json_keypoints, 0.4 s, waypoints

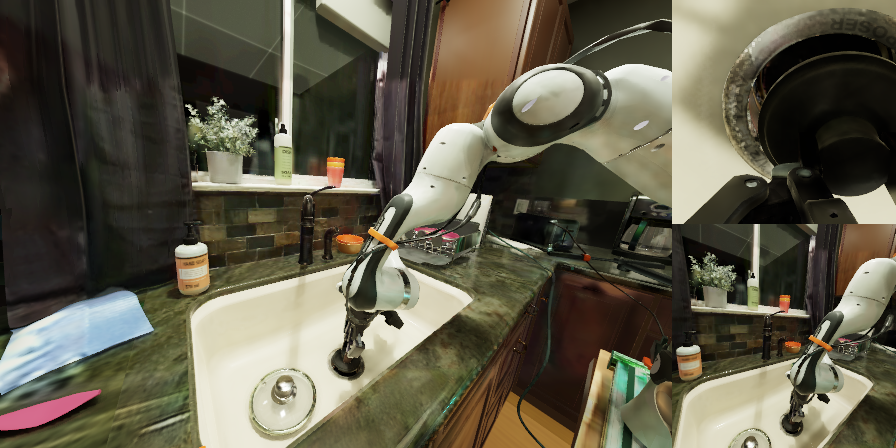R 511 269 -190, 10 20 -98, -90 44 0, 35. Camera 118 598 305, 81 -54 -21, -54 -84 6
{"arm": {"points": [499.2, 245.3, -73.4, 535.3, 257.1, -190.5, 486.2, 281.1, -190.4]}}

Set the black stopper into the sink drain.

{"arm": {"points": [501.1, 244.8, -102.2, 522.9, 265.1, -218.9, 504.8, 274.1, -218.9]}}
